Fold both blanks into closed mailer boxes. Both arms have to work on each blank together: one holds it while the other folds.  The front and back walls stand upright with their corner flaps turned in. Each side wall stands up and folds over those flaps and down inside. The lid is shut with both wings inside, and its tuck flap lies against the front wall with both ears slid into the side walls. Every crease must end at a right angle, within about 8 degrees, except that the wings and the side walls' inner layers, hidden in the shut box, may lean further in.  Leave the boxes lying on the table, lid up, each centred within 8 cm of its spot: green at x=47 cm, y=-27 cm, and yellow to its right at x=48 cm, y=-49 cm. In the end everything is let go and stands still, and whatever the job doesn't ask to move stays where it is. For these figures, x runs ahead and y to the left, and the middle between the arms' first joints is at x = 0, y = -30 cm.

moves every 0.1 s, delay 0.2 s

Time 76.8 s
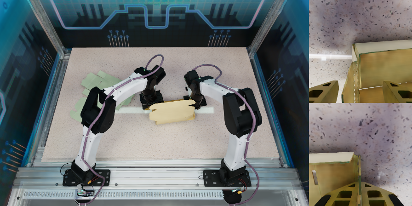C561 R549737375498599511599501512000 L500727371522597497596479516049

L511484502503500492500
L515488502502501493500
L520488503502501494500
L523487505502500494500
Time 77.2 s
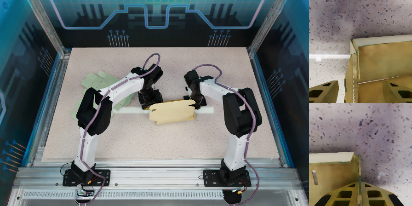C561 R549737375498599511599501512000 L501725371526597498595475516049

L525494503501500494500
L523505499498500497500
L519513497496499499500
L517515499497499500500
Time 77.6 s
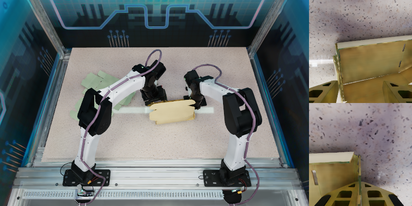C561 R549737375498599511599501512000 L506721373530595503594470513049

L513514497497499501500
L511513498
L508514498498499502500
L506514498498498503500
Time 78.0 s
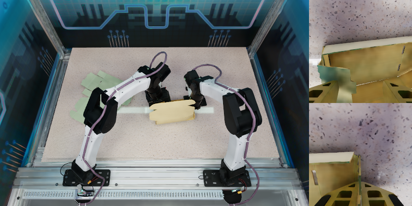C561 R549737375498599511599501512000 L510724373529596501595471514049

L504513499498498503500
L502512498499499503500
L501509498499499503500
L500507497498499502500
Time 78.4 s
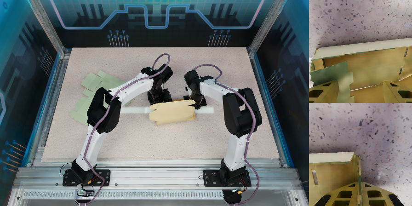C561 R549737375498599511599501512000 L511727373527596500595473514049

L501499496498499502500
L501491496498499502500
L503484497
L504482498
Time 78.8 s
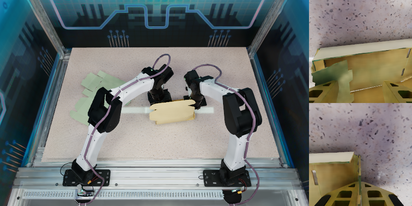C561 R549737375498599511599501512000 L511727373526597500596474514049

L502491496
L500501495498499502500
L498508494497498503500
L498509495497498502500
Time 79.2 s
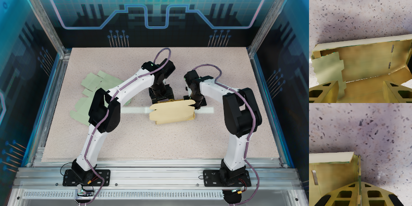C561 R549737375498599511599501512000 L513719374527596501595473513049

L499509495497499502500
L499509495498499502500
L499509495498499502500
L499509496
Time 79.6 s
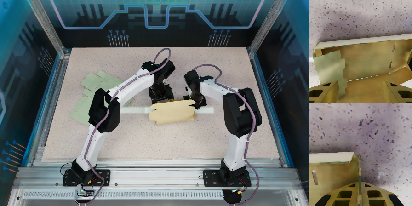C561 R549737375498599511599501512000 L513719374527596501595473514049

L499509496
L499508497
L499505499
hold
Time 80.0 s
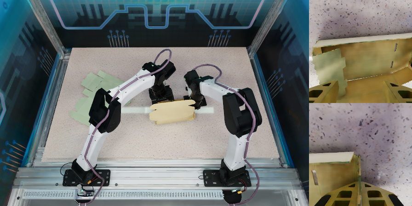C561 R549737375498599511599501512000 L512721373525597499596475515049

hold
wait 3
L489501500501500501500
L478503498501500504500
L469502497502500505500
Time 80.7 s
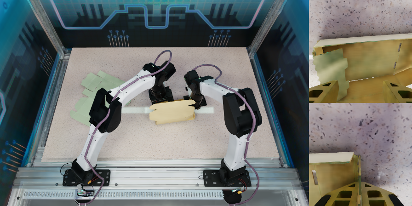C561 R549737375498599511599501512000 L512723372524597499596476515049

L468490500505501503500
L474492505507501500500
L476503506506500502500
R502500500 L483508507505500502500
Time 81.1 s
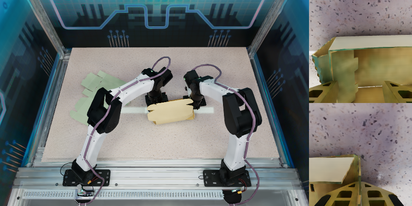C561 R548736375497599510599501512000 L504729368518598496597483516049

R502500500 L492505507504501501500
R502500500 L498498508505502499500
R502500500 L498497508504502500500
L495499505503502502500
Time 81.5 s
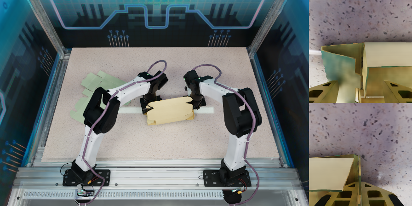C561 R548736375497599510599501512000 L499734368513599497598488517049

L493500504502502504500
L492501504501502504500
L491502503501502504500
L490502501500502504500
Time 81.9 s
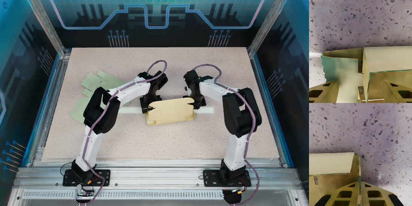C561 R548736375497599510599501512000 L498734369511599499598490517049

L490501500499502504500
L491501500499502503500
L492500499499502503500
L493500498499502503500
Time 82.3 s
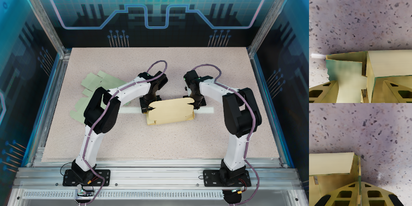C561 R548736375498599511599501512000 L498735370509600499598491516049

L493500498498501502500
L493500498498501502500
L494500498
L495500499
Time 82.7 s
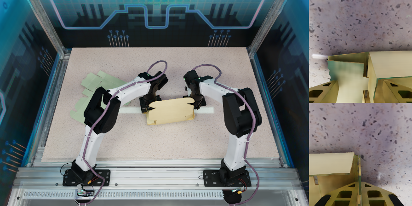C561 R548736375498599511599501512000 L497735370508600499598492516049

L496500500
L498499501
L499499501
L501499501
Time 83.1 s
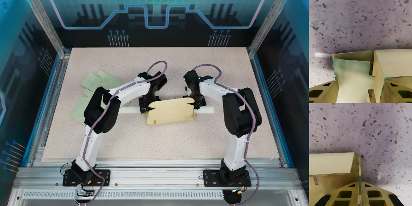C561 R548736375498599511599501512000 L496735369506600498599494515049

L501498501
L501499501
L501499501
L501499501
L501499501
L501499501
L501499501
L500491499500500499506
L499483497499500499506
L499476497
L501468499499500497500
